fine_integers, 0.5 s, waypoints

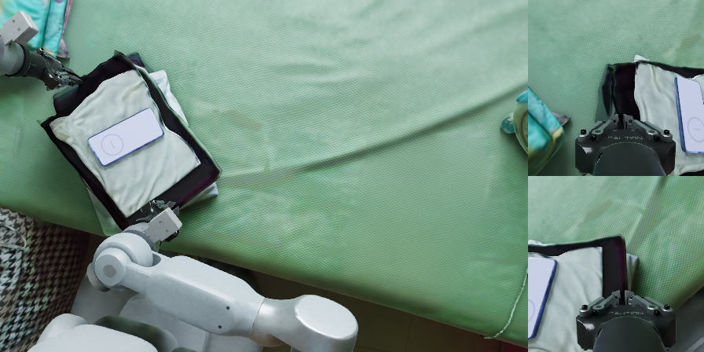R 295 27 87, 32 -5 -95, -61 -77 -17, 9. L 508 313 106, 10 -30 -95, -60 -78 19, 10. Camera 371 -163 1208, 4 1 -100, 28 -96 0
29489,2695,8731,-28539,10335,-4917,948,50761,31311,10597,27220,-8967,2790,1029

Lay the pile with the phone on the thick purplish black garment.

29101,3311,8732,-28505,10159,-4789,0,50868,31597,10545,27250,-8985,2766,0
